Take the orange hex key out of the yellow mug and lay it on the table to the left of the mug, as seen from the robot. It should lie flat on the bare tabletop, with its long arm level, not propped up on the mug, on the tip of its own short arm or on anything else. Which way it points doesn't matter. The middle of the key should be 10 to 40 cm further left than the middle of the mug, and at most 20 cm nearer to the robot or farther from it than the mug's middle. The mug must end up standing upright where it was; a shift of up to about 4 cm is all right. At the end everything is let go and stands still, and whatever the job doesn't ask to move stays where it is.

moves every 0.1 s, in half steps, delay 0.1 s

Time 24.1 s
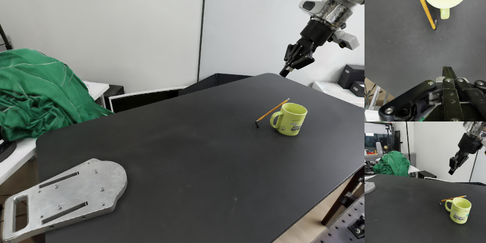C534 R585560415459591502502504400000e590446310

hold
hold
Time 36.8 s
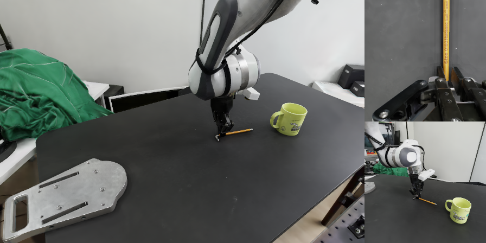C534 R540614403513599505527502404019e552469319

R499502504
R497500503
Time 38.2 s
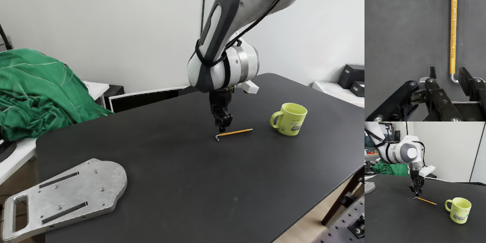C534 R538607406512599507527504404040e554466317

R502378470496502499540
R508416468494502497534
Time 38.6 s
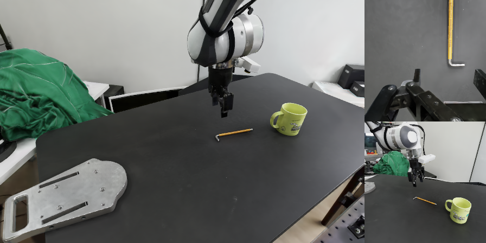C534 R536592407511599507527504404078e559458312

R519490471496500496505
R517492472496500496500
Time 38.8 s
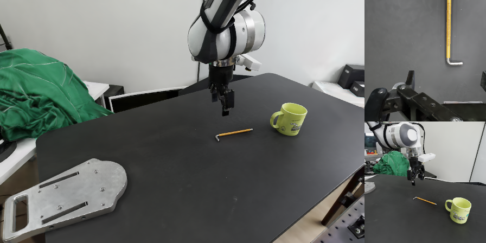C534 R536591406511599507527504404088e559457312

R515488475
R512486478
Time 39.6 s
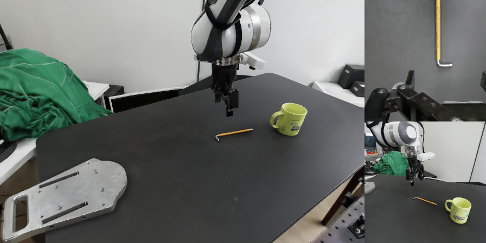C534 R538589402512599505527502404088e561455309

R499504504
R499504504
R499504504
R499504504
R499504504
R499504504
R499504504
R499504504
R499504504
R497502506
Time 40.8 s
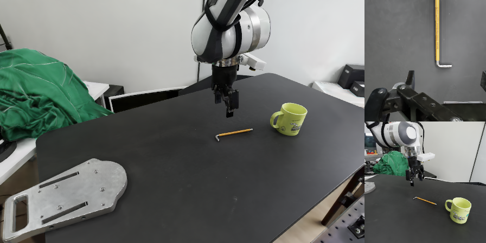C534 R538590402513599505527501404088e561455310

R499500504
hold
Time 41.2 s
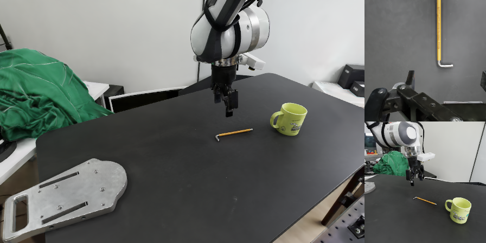C534 R538589403513599505527502404088e561455310

done
